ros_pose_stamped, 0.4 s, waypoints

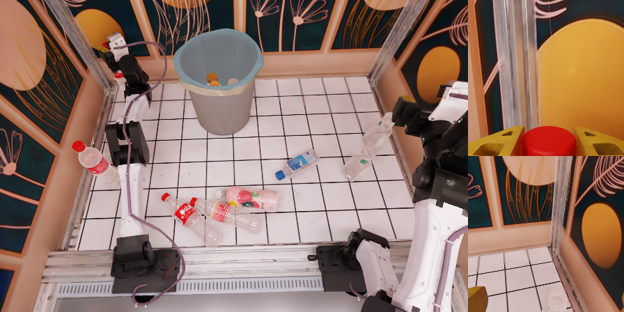R 281 -412 380, 94 -28 -18, -27 -96 7, 82. L 706 480 235, 67 69 27, 73 -69 -4, 28. Camera -107 26 855, 49 1 -87, -2 -100 -2
right_pose: {position: {x: 0.2809, y: -0.4121, z: 0.3801}, orientation: {x: 0.762, y: -0.084, z: 0.631, w: 0.116}}
right_gripper: {position: 0.0820}
left_pose: {position: {x: 0.7059, y: 0.4796, z: 0.2347}, orientation: {x: -0.562, y: -0.226, z: -0.726, w: 0.324}}
left_gripper: {position: 0.0284}

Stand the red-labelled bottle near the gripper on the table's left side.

right_pose: {position: {x: 0.2810, y: -0.4121, z: 0.3801}, orientation: {x: 0.762, y: -0.084, z: 0.631, w: 0.116}}
right_gripper: {position: 0.0821}
left_pose: {position: {x: 0.7038, y: 0.4752, z: 0.2531}, orientation: {x: -0.532, y: -0.220, z: -0.755, w: 0.315}}
left_gripper: {position: 0.0181}
